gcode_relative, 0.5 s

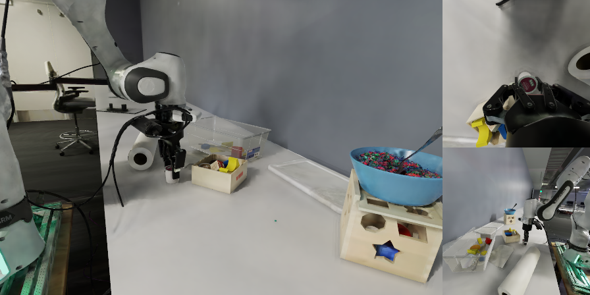R 401 87 30, 0 0 -100, -18 98 0, 50. Camera 213 -620 362, 43 85 -32, 90 -44 4

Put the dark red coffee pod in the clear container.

G91 G1 X34.1 Y31.5 Z60.4 A0.8 B0.1 C-4.1 S9.2
